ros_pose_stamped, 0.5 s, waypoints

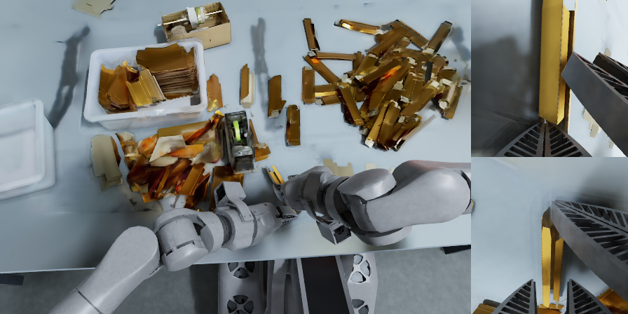R 458 97 56, 42 22 -88, -49 87 -1, 31. L 395 75 13, 30 -68 -67, 35 -58 74, 0. Camera 204 199 748, 42 2 -91, 3 -100 -1
right_pose: {position: {x: 0.4579, y: 0.0975, z: 0.0558}, orientation: {x: -0.247, y: 0.938, z: 0.056, w: 0.236}}
right_gripper: {position: 0.0313}
left_pose: {position: {x: 0.3952, y: 0.0753, z: 0.0131}, orientation: {x: 0.886, y: 0.227, z: 0.067, w: 0.398}}
left_gripper: {position: 0.0000}

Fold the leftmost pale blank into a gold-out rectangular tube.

right_pose: {position: {x: 0.4564, y: 0.0991, z: 0.0555}, orientation: {x: -0.245, y: 0.939, z: 0.058, w: 0.234}}
right_gripper: {position: 0.0329}
left_pose: {position: {x: 0.3928, y: 0.0778, z: 0.0117}, orientation: {x: 0.895, y: 0.203, z: 0.057, w: 0.392}}
